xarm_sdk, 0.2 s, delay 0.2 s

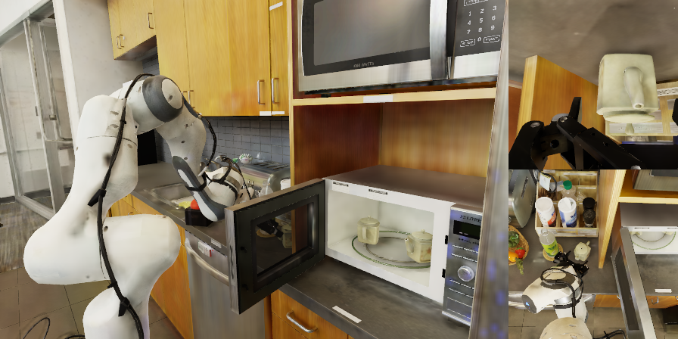R 652 101 64, 59 -55 -59, 68 73 1, 86. Camera -231 -559 504, 74 65 -19, 65 -76 -4
arm.set_servo_cartesian([652.5, 101.2, 63.9, 179.3, 53.8, 136.6])
arm.set_gripper_position(843)

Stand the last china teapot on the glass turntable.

arm.set_servo_cartesian([675.4, 85.5, 43.1, 180.2, 53.6, 137.8])
arm.set_gripper_position(848)
